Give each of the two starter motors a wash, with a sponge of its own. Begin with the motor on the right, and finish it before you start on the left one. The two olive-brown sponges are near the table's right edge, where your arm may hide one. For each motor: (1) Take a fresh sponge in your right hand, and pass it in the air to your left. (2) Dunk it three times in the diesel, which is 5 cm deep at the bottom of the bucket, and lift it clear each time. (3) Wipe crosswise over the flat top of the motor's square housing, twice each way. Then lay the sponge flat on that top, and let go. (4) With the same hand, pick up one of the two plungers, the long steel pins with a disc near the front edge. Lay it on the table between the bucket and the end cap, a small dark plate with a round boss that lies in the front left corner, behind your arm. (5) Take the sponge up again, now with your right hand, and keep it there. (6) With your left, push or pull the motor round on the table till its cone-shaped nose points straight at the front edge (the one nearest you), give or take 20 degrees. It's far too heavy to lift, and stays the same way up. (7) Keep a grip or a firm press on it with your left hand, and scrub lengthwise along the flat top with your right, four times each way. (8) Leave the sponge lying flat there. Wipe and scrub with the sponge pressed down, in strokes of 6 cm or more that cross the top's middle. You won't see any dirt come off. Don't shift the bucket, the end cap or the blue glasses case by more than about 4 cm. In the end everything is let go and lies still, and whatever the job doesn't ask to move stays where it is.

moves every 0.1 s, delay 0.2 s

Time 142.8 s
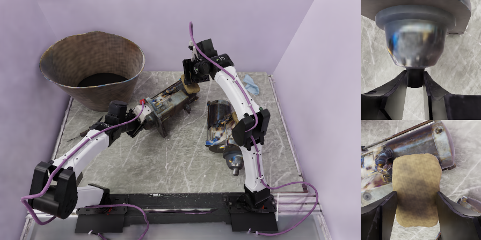C559 R518688411462576553591519537052 L466710367546568557566517427022

L529499488503479497490
L532499489503479496490
L535498490503479496490
L541495489505474498490
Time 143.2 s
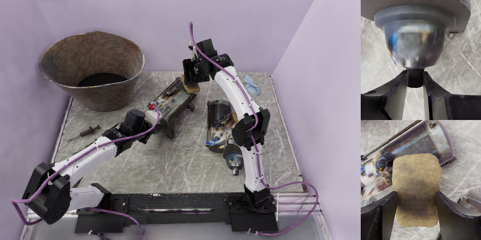C559 R518688411462576553591519537052 L474710362536569563576517437022

L541494491504476496490
L536495495503477495490
L537493496504478495490
L538494498504479494490
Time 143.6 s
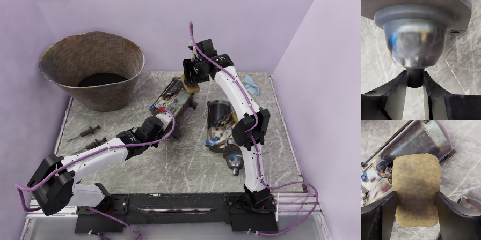C559 R518688411462576553591519537052 L484710358521569569586521454022

L539492499505479494490
L540489501506479493490
L548487500507476493490
L552486503509473495490
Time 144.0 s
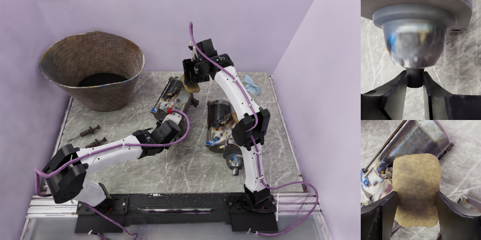C559 R518688411462576553591519537052 L489711357513571569590521462022

L543485504511480490490
L532483506510484489490
L529481507510486489490
L530480508511487489490
